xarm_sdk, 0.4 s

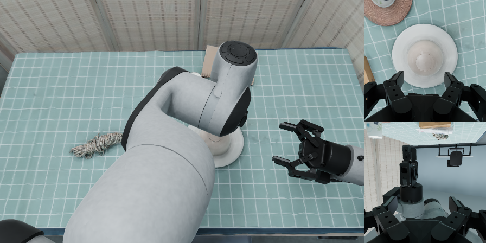R 444 -223 252, 26 97 0, -97 26 0, 85. L 526 -80 157, 0 0 -100, -17 -98 0, 68. Camera 223 -6 860, 39 5 -92, 7 -100 -2
right.set_servo_cartesian([444.5, -222.8, 251.8, 39.1, 89.8, 114.3])
right.set_gripper_position(849)
left.set_servo_cartesian([526.3, -80.2, 157.0, 179.7, 0.2, -10.1])
left.set_gripper_position(685)

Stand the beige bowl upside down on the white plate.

right.set_servo_cartesian([444.5, -222.6, 252.0, 34.4, 89.7, 109.4])
right.set_gripper_position(846)
left.set_servo_cartesian([515.9, -63.8, 181.6, 180.1, 0.4, -10.0])
left.set_gripper_position(684)
